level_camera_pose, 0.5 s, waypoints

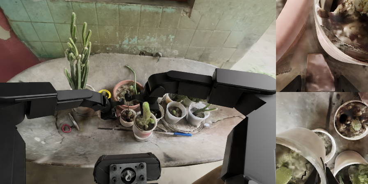R 70 544 345, -19 97 -11, -12 9 99, 9. L -73 698 421, 44 89 13, 19 5 -98, 46. Camera 720, 6 76 65, 100 -8 0
R517636336481597489488509599009 L482674355544589513519505402046

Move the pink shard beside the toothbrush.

R517636336481598489487509599000 L481677354545589513519505402024
